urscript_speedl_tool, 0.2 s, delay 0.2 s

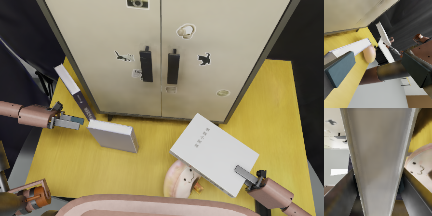R 244 838 181, -81 -8 58, -7 100 4, 35. L -279 781 327, 96 24 -12, 14 -83 -54, 77. Camera 1103, 0 90 44, 100 0 0

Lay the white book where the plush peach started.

speedl(in_tool([0.184, 0.068, -0.203, -0.06, 0.35, -0.01]), a=5) # right
rq_move(255) # right
speedl(in_tool([-0.002, -0.058, -0.008, 0.17, -0.33, 0.82]), a=5) # left
rq_move(0) # left
